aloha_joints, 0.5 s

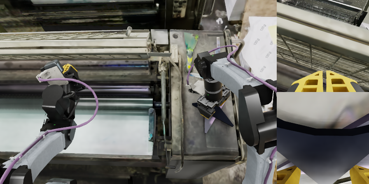R joints 16 122 86 -68 7 -29, 326 -209 16, -21 -19 -96, 72 -69 -2, 56. L joints -1 76 26 43 -12 -16, 396 302 201, 98 17 -11, 20 -94 26, 0. Camera -5 -6 854, 43 9 -90, 4 -100 -8
[-0.025, 1.326, 0.459, 0.754, -0.203, -0.285, 0.00, 0.274, 2.136, 1.498, -1.193, 0.130, -0.512, 0.61]

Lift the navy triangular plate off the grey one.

[0.059, 1.554, 0.406, 1.279, 0.028, -0.037, 0.00, 0.276, 2.141, 1.512, -1.201, 0.129, -0.510, 0.17]
